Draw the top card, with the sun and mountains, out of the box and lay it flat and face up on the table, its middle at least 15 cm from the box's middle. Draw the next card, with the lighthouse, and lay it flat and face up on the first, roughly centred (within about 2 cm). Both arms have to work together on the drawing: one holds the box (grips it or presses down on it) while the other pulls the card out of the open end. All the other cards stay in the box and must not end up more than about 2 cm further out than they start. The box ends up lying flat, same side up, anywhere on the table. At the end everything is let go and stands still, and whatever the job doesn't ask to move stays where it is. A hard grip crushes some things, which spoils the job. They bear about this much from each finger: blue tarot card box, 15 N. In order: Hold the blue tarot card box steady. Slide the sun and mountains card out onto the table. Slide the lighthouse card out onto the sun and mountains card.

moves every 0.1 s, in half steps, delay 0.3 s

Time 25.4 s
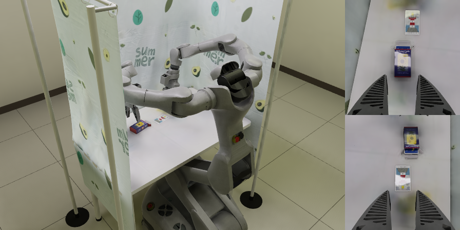C535 R486795697481596479425500567068e581695687 L438793656509599511576500435079e438679570

done
